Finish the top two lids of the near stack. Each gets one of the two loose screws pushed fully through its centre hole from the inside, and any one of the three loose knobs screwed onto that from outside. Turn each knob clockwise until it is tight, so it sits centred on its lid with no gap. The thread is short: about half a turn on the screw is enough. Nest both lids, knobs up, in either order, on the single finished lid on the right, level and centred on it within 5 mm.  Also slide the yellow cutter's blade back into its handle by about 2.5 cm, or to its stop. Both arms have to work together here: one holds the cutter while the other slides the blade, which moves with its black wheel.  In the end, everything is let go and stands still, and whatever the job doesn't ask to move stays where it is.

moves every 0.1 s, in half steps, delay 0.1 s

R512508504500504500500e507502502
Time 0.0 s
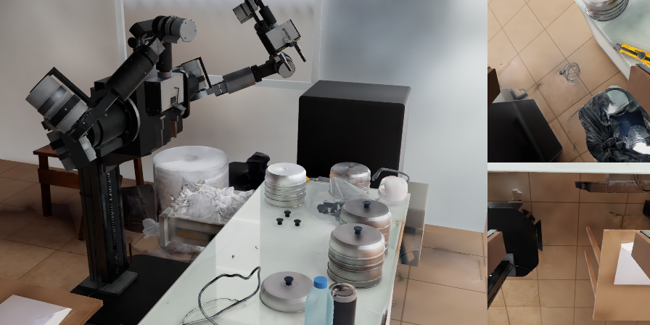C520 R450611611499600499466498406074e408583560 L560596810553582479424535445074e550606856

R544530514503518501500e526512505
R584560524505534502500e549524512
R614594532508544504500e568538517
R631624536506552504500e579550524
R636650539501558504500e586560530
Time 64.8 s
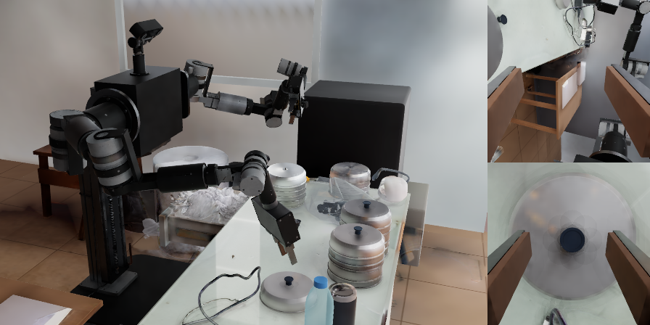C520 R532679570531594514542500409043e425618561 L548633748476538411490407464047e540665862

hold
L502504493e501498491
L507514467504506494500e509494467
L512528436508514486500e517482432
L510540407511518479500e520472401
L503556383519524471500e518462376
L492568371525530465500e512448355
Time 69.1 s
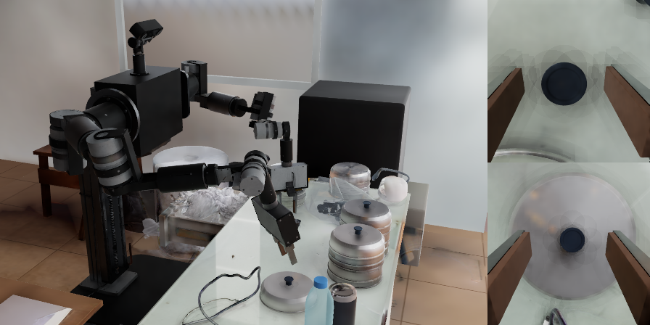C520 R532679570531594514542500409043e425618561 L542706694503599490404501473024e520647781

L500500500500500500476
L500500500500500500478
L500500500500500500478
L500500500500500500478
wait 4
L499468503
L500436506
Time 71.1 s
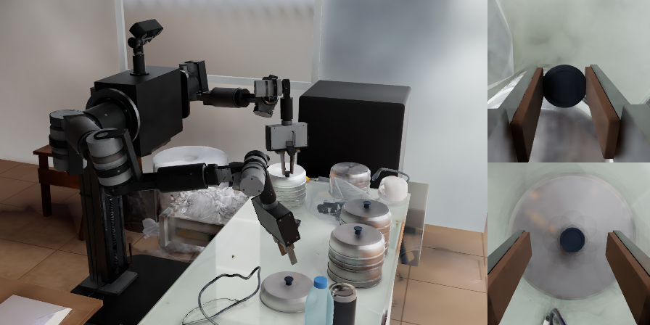C520 R532679570531594514542500409043e425618561 L542670702503599490404501473023e525632783

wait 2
Le501500502
L501498502501496502490e503500501
L500498504501490502490e503500503
L498500505500486500490e504502505
L498500507501480502490e504504505
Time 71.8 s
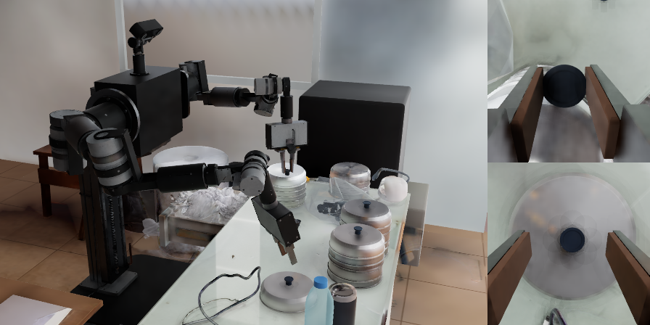C520 R532679570531594514542500409043e425618561 L542670702504599490406500467023e525631783

L499500509501476504490e504502505
L497500510501474502490e505502507
L498500511501472502490e505502507
L499500513501468504490e505502507
L497500514501464504490e505500507
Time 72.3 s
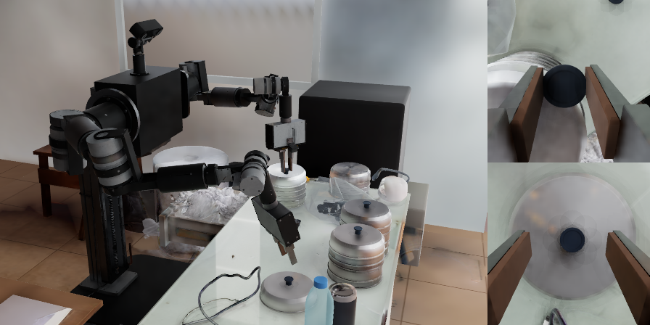C520 R532679570531594514542500409043e425618561 L541669706503600492420498440023e527632785

L497500514501462502490e507500508
L497500516503460501490e507500506
L498500518503458503490e505500507
L497500516503458501490e505502509
L496500518503456501490e507502508
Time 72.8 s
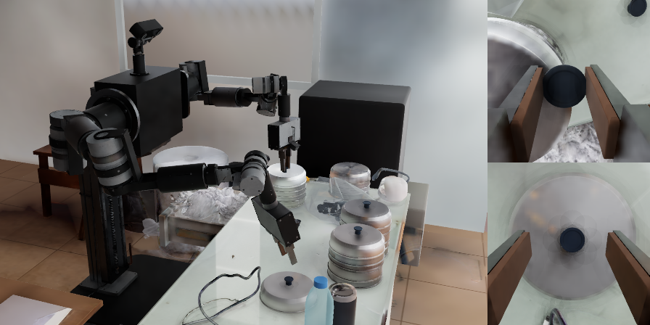C520 R532679570531594514542500409043e425618561 L540669710504600496450499414023e528632787

L496500518501454502490e508502510
L496500518502454499490e508502510
L497500520502456499490e507502508
L499500520502456499490e508502510
L499500520503454501490e505502509
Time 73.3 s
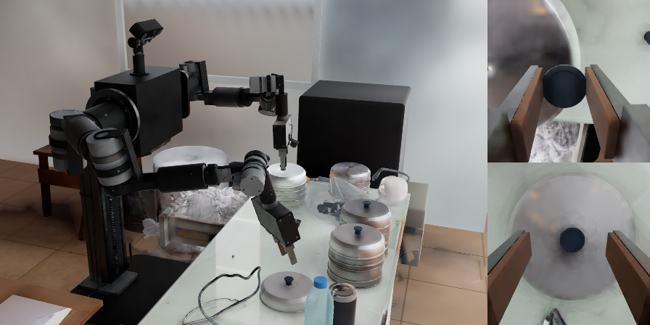C520 R532679570531594514542500409043e425618561 L540669714506600499487500401023e530633789

L496500518502456499490e505502509
L496502518501458497490e508502510
L499502520502458499490e508502510
L498500518502458499490e505502509
L498500518501462497490e505502509
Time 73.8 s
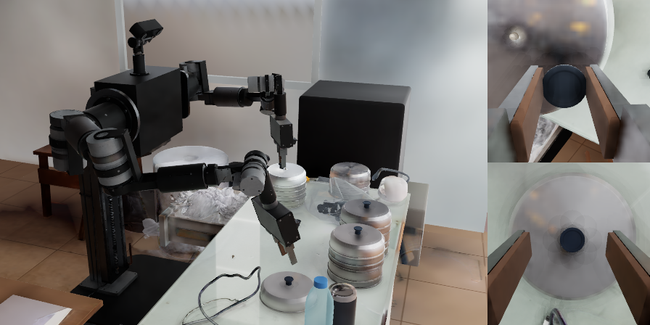C520 R532679570531594514542500409043e425618561 L539669719506600503528501404023e532633791

L498502518501464497490e505502509
L499502515501466497490e505502507
L499500513501470497490e505502507
L499500513499474498490e505502507
L500500511499476498490e505502507
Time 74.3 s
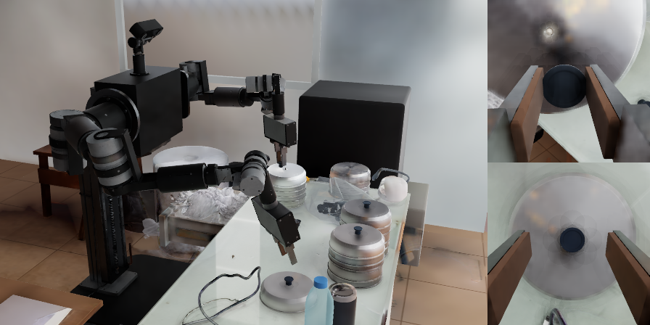C520 R532679570531594514542500409043e425618561 L538670724508600506558500418023e533634793

L499502509502480499490e501500504
L498502507502484499490e501500502
L500500506499488498490e501500504
L501498504500494500490e501500502
L501500502e500498500
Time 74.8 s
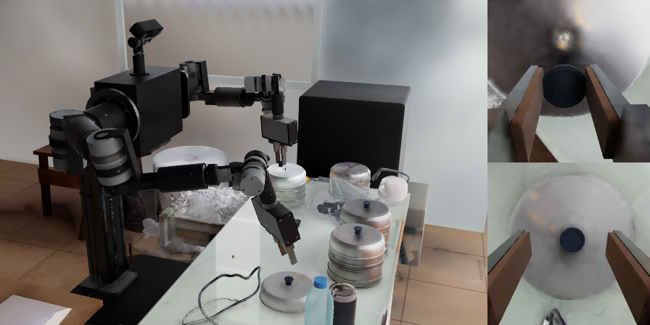C520 R532679570531594514542500409043e425618561 L539670725508599507566500425023e533634794

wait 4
L500502500
L500504500
L500504500
L499506498
L501506497
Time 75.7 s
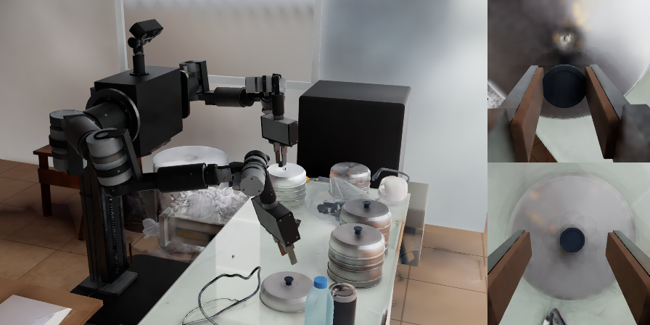C520 R532679570531594514542500409043e425618561 L538671725508599507566500425023e533635794

L502506499
L500504500e493516494
Le491516493
L497506499
L499506498
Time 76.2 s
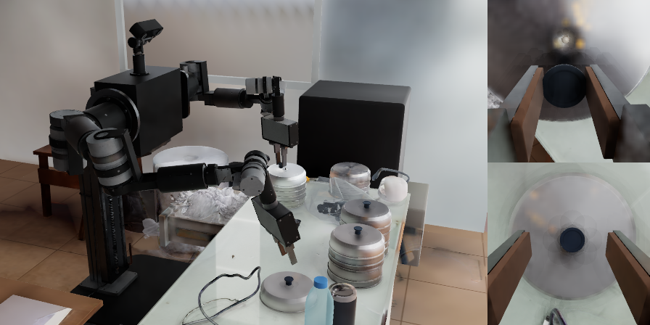C520 R532679570531594514542500409043e425618561 L539672725508599507566500425023e532637793

L499506498
L500506500
L502506499
L501506497
L499504498
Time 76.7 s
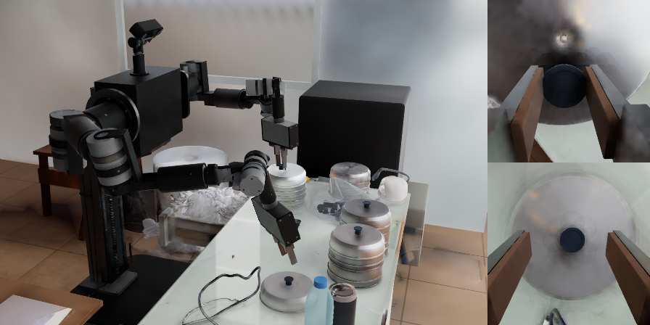C520 R532679570531594514542500409043e425618561 L539673724508599507566500425023e532637793

L500504500
hold
hold
L500504500
L500504500e494512496
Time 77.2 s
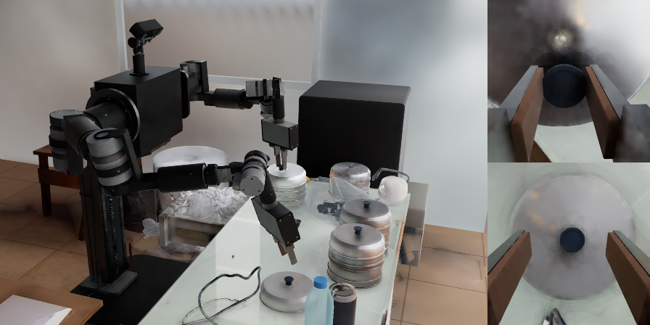C520 R532679570531594514542500409043e425618561 L539673724508599507566500425023e532638793

L500504500e494512496
L497504499
L500504500
hold
hold
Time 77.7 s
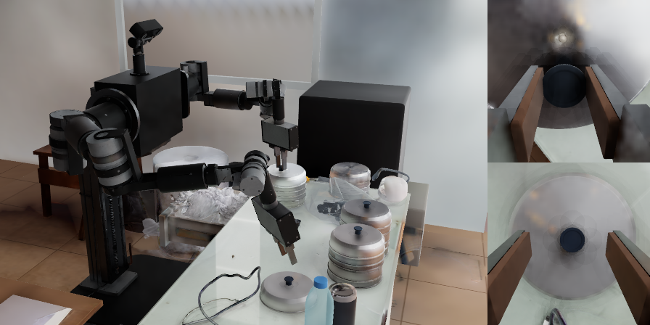C520 R532679570531594514542500409043e425618561 L539674724507599507566500425023e531639792

L500504500
L500504500
L500502500
L500504500
L500504500
L500504500
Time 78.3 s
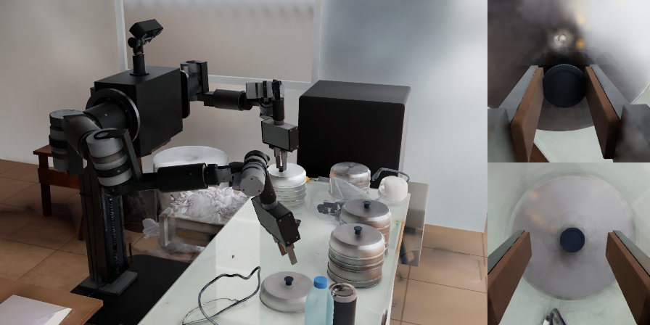C520 R532679570531594514542500409044e425618561 L539675724508599507566500425023e531640792

L500500500
hold
hold
hold
L500500500500500500504
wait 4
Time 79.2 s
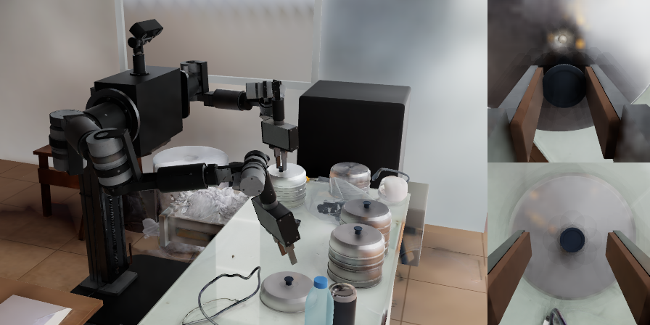C520 R532679570531594514542500409044e425618561 L539675724508599507566500425023e531640792

L500500500500500500514
L500500500500500500510
hold
hold
hold
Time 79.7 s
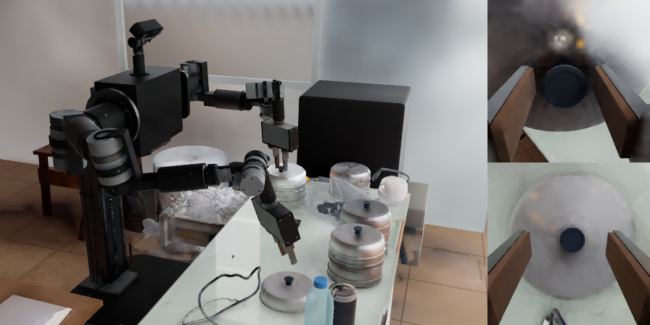C520 R532679570531594514542500409044e425618561 L539675724508599507566500425033e532640793

hold
hold
L499500498493500509500
L497500497483500517500
L500502500489500511500
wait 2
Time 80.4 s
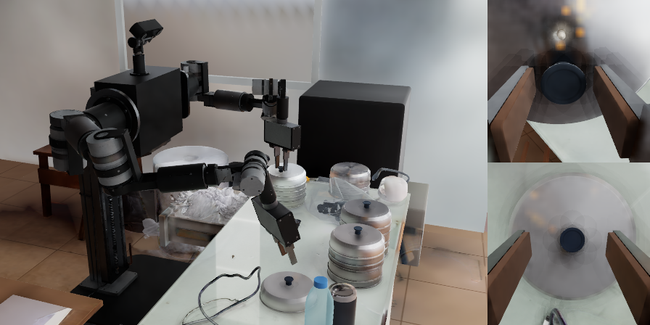C520 R532679570531594514542500409044e425618561 L539675724500600500566500425033e533642796

hold
hold
L500500500500500500467
L500500500500500500467
L500500500500500500478
L500500500500500500478
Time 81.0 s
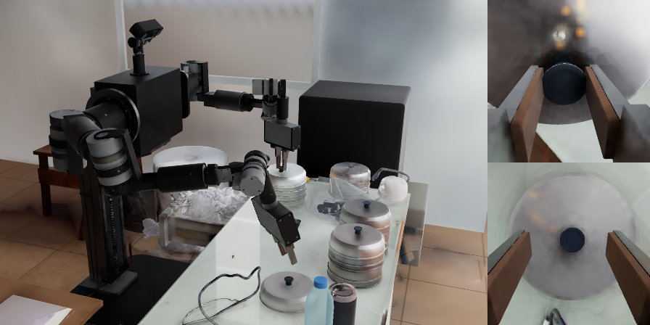C520 R532679570531594514542500409044e425618561 L539675724500600500566500425023e533642796

L500500500500500500478
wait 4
L500490500
L500482500
L504486505
L507492508
L508496505
L508498505
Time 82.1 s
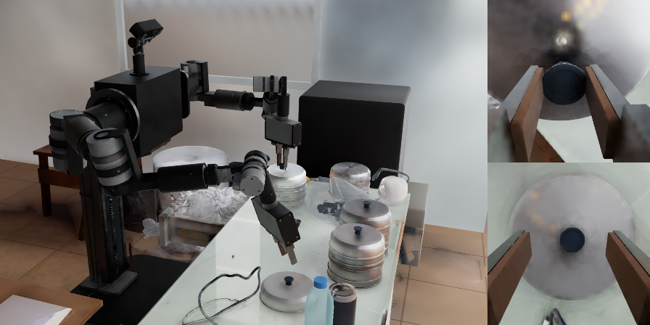C520 R532679570531594514542500409044e425618561 L540672725500600500566500425023e534640796

L507498508
L507500508
L507500506e509492512
L506500504e508490510
L506498504
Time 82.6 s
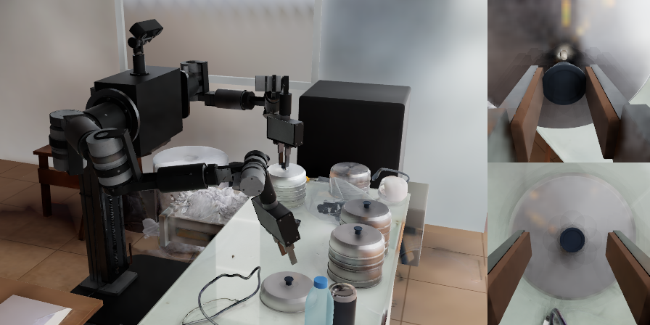C520 R532679570531594514542500409044e425618561 L541672727500600500566500425023e535640798

L504500505
L506500504
L506500504
L503500503
L503500503
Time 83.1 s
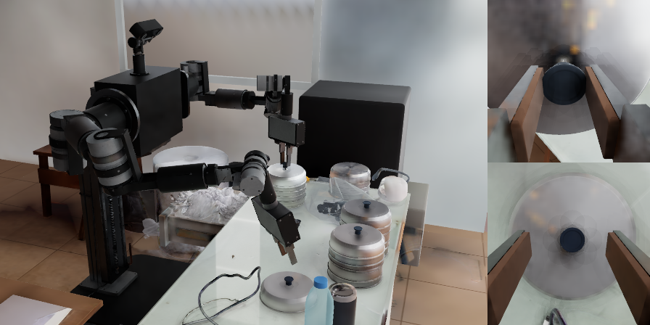C520 R532679570531594514542500409044e425618561 L543672728500600500566500425023e536640799

L503500503
hold
L501502502
L501504502
L500504500
L500504500
